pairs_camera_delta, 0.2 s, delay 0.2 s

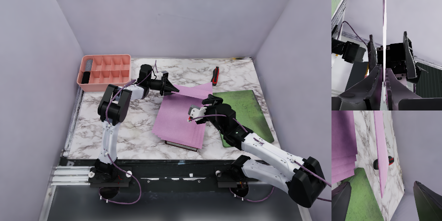R 195 -38 886, -42 -58 70, 19 -81 -55, 71. L 57 -103 954, 99 11 6, 13 -78 -61, 3. Camera 946, 1 -49 -87

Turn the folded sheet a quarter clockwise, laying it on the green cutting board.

R: position x=-3 y=-26 z=-12 rotation rx=+12.6 ry=+4.9 rz=+0.6 grip=+9 | L: position x=+7 y=-11 z=-12 rotation rx=+1.3 ry=+2.0 rz=-1.1 grip=-3
